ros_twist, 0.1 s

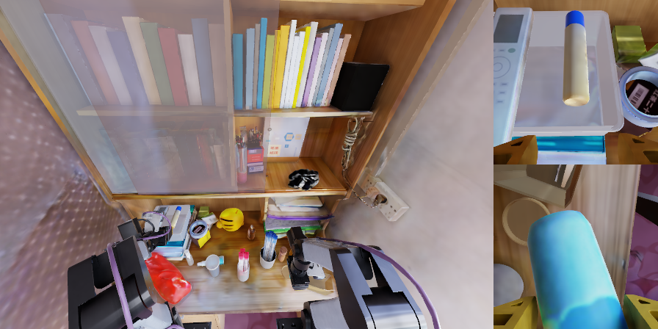R 168 -213 152, 3 -6 -100, -100 0 -3, 45. L 330 351 253, 81 -1 -59, 1 -100 3, 41. Camera -95 13 896, 82 -5 -57, -4 -100 2

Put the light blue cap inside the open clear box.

right_twist: {linear: {x: 0.039, y: -0.161, z: 0.048}, angular: {x: 0.16, y: -0.39, z: -1.17}}
right_gripper: {position: 0.000}
left_twist: {linear: {x: 0.000, y: 0.000, z: 0.000}, angular: {x: 0.00, y: 0.00, z: 0.00}}
left_gripper: {position: 0.042}
